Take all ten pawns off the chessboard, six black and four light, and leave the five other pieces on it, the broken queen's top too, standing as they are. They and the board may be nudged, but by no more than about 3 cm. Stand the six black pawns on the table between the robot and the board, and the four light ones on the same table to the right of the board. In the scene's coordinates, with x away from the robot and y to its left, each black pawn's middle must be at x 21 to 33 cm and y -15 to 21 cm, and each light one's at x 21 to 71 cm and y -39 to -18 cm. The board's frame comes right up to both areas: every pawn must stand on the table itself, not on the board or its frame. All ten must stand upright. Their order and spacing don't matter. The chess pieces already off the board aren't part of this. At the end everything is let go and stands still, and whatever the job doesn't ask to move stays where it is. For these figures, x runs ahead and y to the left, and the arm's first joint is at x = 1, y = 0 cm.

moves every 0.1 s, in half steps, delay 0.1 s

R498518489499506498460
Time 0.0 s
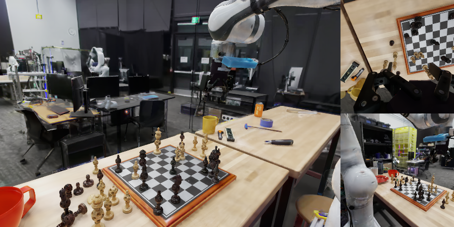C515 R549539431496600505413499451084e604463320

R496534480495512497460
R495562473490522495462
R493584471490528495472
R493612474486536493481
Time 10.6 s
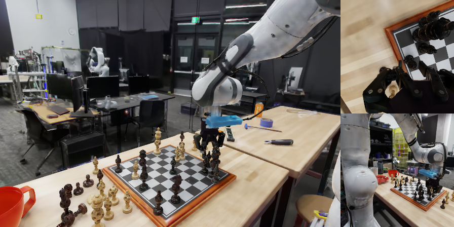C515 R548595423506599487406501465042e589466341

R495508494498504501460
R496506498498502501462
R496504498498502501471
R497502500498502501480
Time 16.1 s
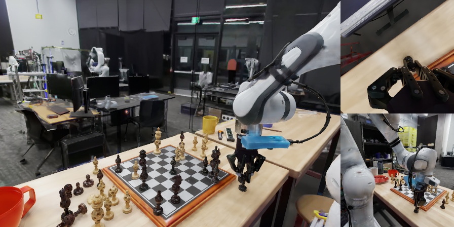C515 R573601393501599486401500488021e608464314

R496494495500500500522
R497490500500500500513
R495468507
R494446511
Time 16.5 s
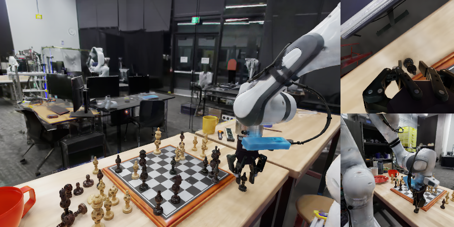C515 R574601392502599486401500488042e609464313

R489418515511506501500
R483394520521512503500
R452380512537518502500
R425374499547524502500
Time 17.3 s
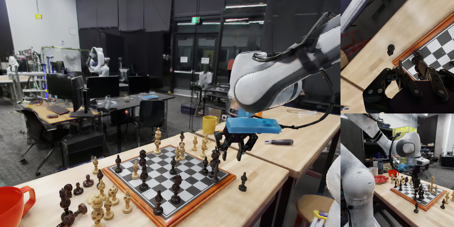C515 R554579392502598519400502504042e615471290

R446532499528516502500
R471524507514510501500
R484506512506506500500
R486496515
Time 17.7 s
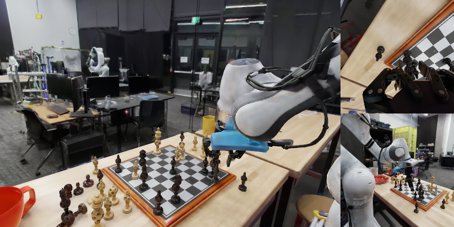C515 R549583390503595530400501509042e613473286

R485494513
R484494512
R485494510
R488496508
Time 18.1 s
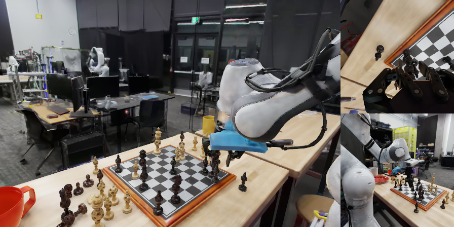C515 R549583391503595531401500510042e613472286

R492496507
R495498504
hold
hold
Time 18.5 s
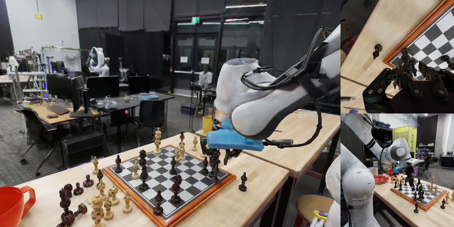C515 R547583392503595530401500511042e611471288

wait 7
R507520505
R509538511
R509558516
R506572519
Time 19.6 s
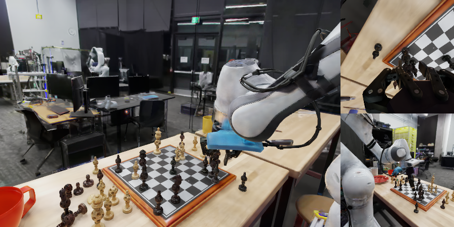C515 R548585394503595532401500510042e609470290

R503570516
R499564514
R498544510
R497528505
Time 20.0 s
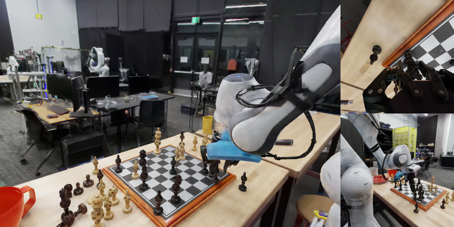C515 R549593396504595531401501510042e603467296

R497514503
R494506502
R494502502
R497502503
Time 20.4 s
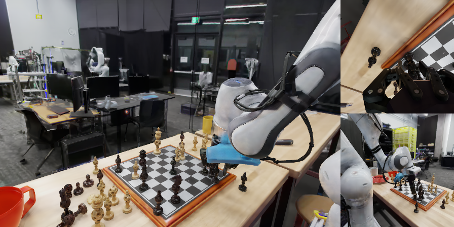C515 R549595396504595531401500510042e601466299

R497504503498500501460
R498504504498500501460
R500504503500500500461
R500502503500498500471
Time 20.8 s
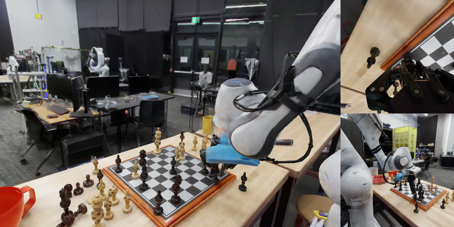C515 R549595396503595531401500511021e600466300

R500502500500498500480
R502502499500500500480
R502502499500500500480
R500486494
R501470489
R499444480
R499420472
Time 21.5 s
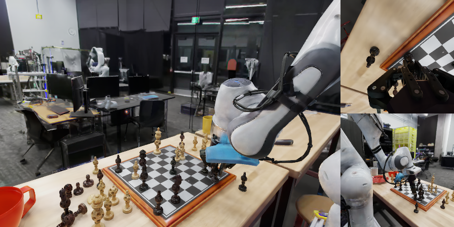C515 R548595397503595531401500510021e601466299

R502402456500512503490
R506394447498524504490
R522416431500544506490
R537442420500558506490
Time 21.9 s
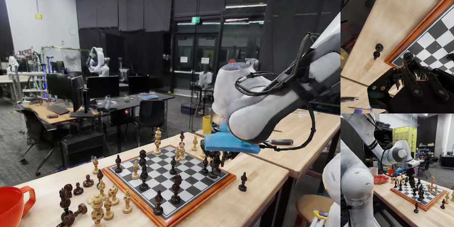C515 R549582393508595531402502521021e608471288

R545488424500566506490
R547522432500570506490
R547554451498572504490
R548570466497574503490
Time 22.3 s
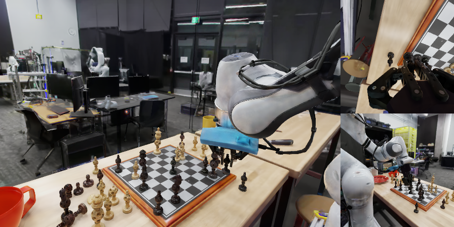C515 R555582385517595528414500552021e610476279

R541578480497576503490
R532582488495574504490
R519576494494564505490
R512570495494556505490
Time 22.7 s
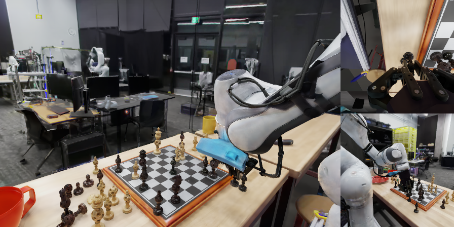C515 R562592384527594522438499579021e602474281

R503558495494538505490
R496546495495524507490
R490528495495514507490
R489514494497508505490
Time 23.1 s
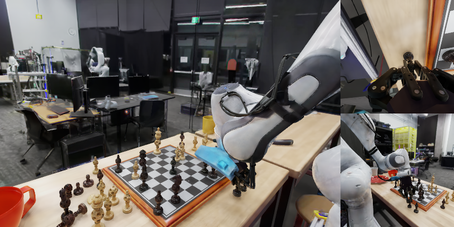C515 R564600384529594516451500587021e594470288

R489504494497506505490
R490500495
R492500494
R492500494
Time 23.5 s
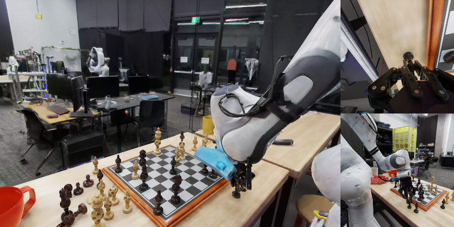C515 R564600384528595516452500588021e593470290

R493500495
R496500495
R497500497
hold
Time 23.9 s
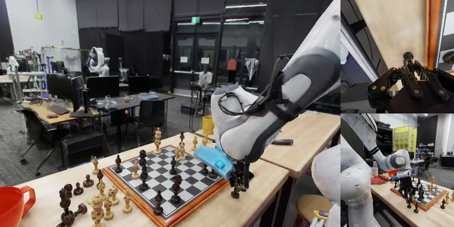C515 R563600384527595515454499589021e593470290

hold
hold
hold
hold
